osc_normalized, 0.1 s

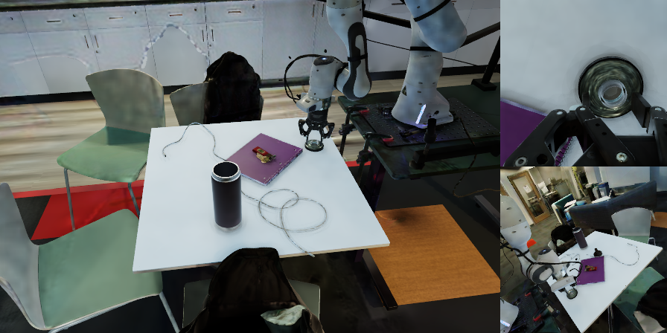R 354 -50 25, 0 0 -100, -92 39 0, 50. Camera 813 1122 860, -13 -78 -61, -99 17 0

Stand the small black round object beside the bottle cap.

[0.005, 0.000, 0.019, 0.000, 0.000, 0.000, -0.14]
